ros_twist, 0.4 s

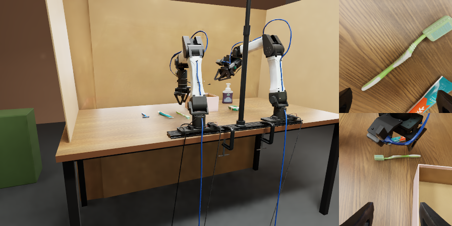R 344 -69 228, 0 82 -57, 100 -1 0, 48. L 360 175 89, 1 -1 -100, -77 64 -1, 85. Camera -877 726 337, 91 -34 -23, -35 -94 0

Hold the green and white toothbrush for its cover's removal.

right_twist: {linear: {x: 0.000, y: 0.000, z: 0.000}, angular: {x: 0.00, y: 0.00, z: 0.00}}
right_gripper: {position: 0.048}
left_twist: {linear: {x: -0.005, y: 0.008, z: -0.082}, angular: {x: 0.01, y: 0.02, z: 0.01}}
left_gripper: {position: 0.085}
